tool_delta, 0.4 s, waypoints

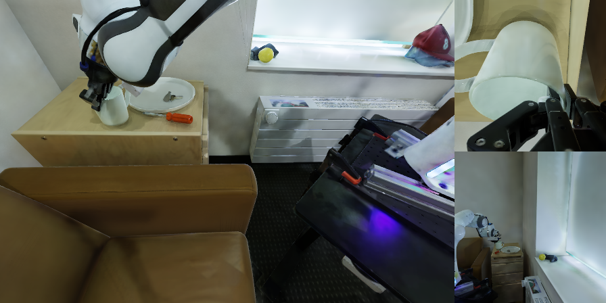R -348 301 451, -50 86 9, -8 6 -99, 8. Camera 424, 4 72 69, 100 -6 0

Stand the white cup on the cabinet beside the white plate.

R501500501501499501541
